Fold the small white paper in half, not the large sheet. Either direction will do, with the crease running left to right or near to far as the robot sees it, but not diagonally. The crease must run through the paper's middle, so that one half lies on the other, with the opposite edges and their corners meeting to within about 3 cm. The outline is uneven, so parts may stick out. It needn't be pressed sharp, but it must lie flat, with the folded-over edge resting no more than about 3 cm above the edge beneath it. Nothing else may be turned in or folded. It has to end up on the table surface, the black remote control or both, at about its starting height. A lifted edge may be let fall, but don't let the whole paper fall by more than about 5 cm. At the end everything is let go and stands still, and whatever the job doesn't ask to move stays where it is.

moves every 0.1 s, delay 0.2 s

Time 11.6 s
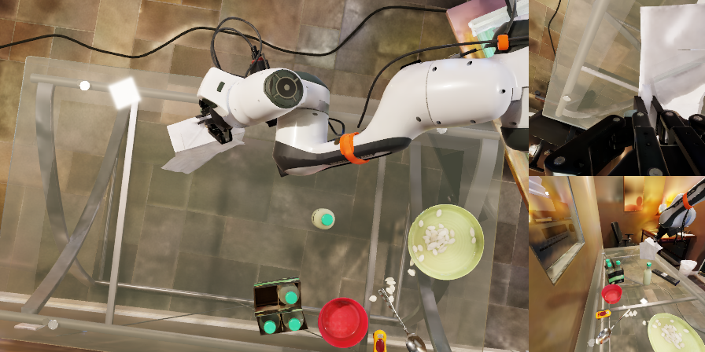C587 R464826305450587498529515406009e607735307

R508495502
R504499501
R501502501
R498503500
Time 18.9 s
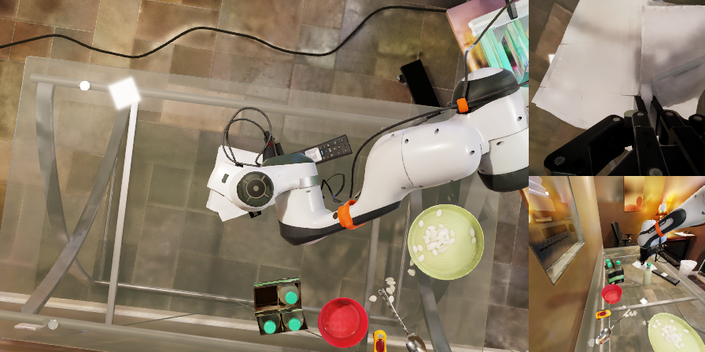C587 R485867267490599502536505407009e600757291

R494510497494498500491
R494509496494498500491
R494507495494498500491
R495505493494498500491
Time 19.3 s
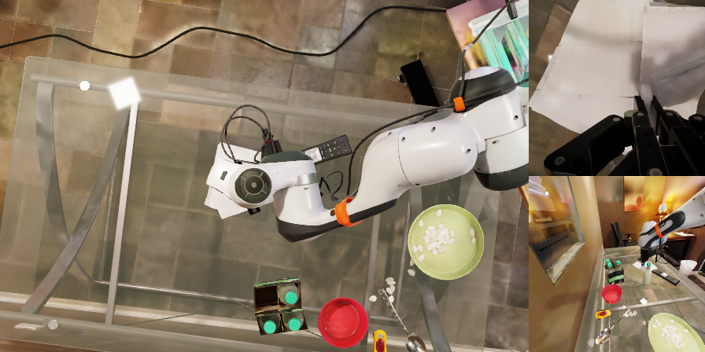C587 R485869269491600502536505407009e600758291

R495503492494498500491
R496502492494498500491
R497502492494498500491
R497502495495498500491
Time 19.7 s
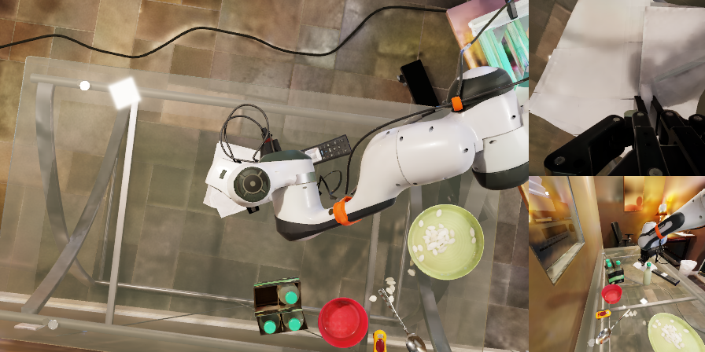C587 R484870269491600501536504407009e599759292

R497502497497498501491
R498501498
R499501498
R499500498
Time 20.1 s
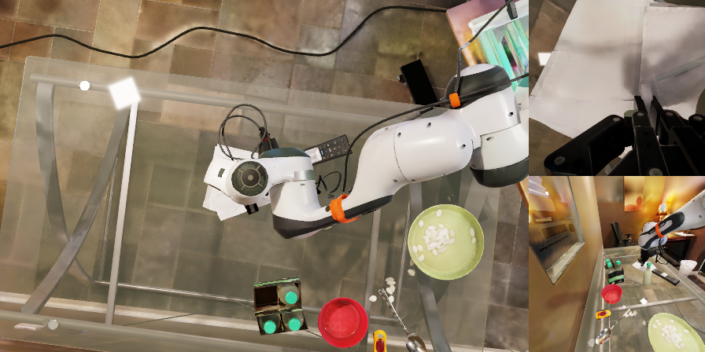C587 R484870268491600496538500407009e598760293

hold
hold
hold
hold
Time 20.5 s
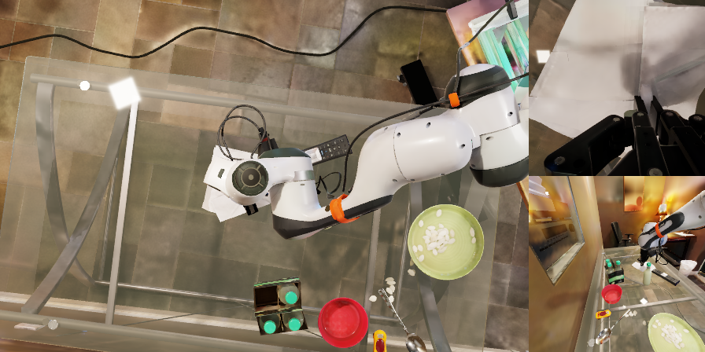C587 R483870267490599496538500408009e598760293

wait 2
R500486506
R498471511
R494460521
R492453529
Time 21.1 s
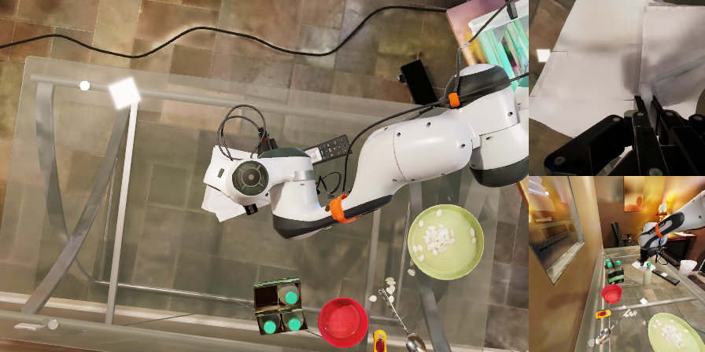C587 R483869267490599496538500408009e598760293

R493460535
R495470536500500497491
R496480533500500496491
R499488523500500496491
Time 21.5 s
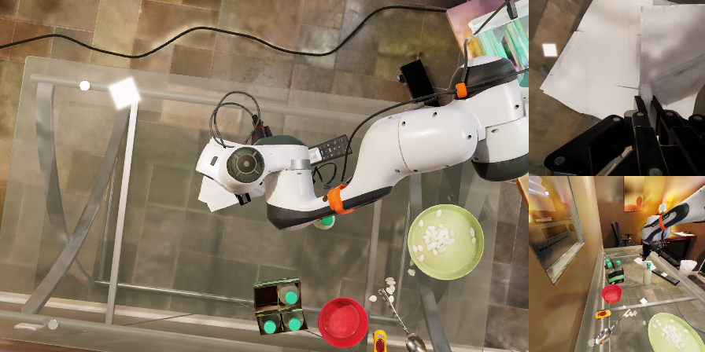C587 R478859274487599496538501407009e599756296

R500494517500500497491
R500497513
R500499511
R499499511
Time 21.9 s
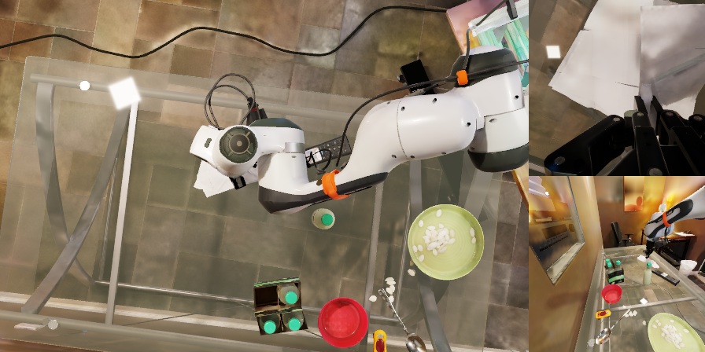C587 R476856282488599496537501407009e598755300

R499500511
R498501510
R498501510
R498501509
